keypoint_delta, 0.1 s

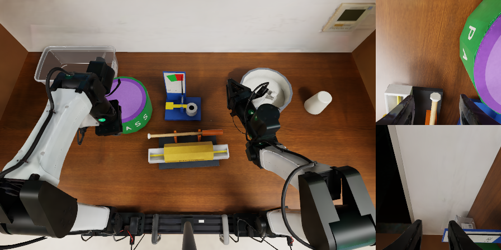R 137 555 378, -37 3 93, 5 100 -1, 25. L -232 606 247, 0 100 0, -17 0 99, 40. Camera 785, 0 92 39, 100 0 0

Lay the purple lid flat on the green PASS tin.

done
